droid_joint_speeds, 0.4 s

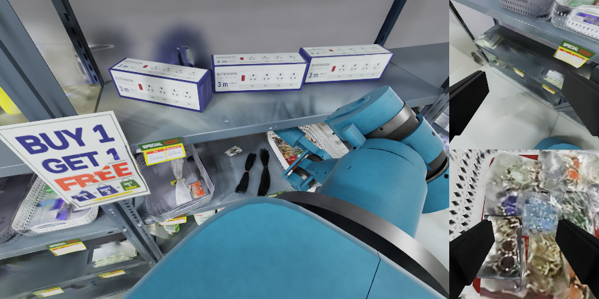R joints 122 -63 86 66 -9 -108 -74, 311 -834 57, -27 -49 -83, -86 51 -3, 60. L joints -98 -63 166 -123 36 87 -76, 487 300 117, 78 0 -62, 0 -100 0, 72. Torso joints 414. Base. Head -49 46. Camera 40 -44 772, 46 -52 -72, -75 -66 0

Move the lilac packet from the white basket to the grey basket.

[-0.21, 0.01, 0.05, 0.27, 0.00, -0.06, -0.05, 0.17, 0.00, 0.00, 0.00, 0.00, 0.00, 0.00, 0.00, 0.00, 0.000, 0.000, 0.000, 0.000, 0.00, 0.00]
